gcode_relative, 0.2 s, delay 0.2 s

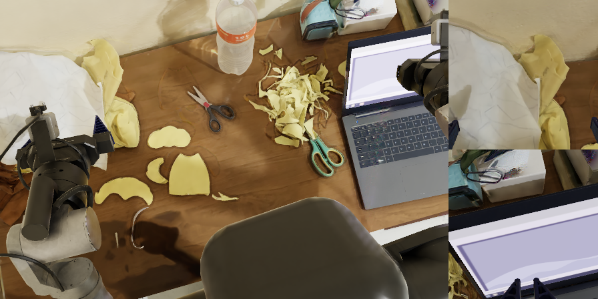R 340 -452 254, 59 -17 -79, -32 -95 -2, 12. L 439 226 278, 80 -11 -59, -14 -99 0, 103. Camera 141 19 1183, 17 -6 -98, -33 -94 0

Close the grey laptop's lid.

T1 G91 G1 X-0.8 Y-4.5 Z1.1 A0.0 B0.7 C-0.6 S0.0
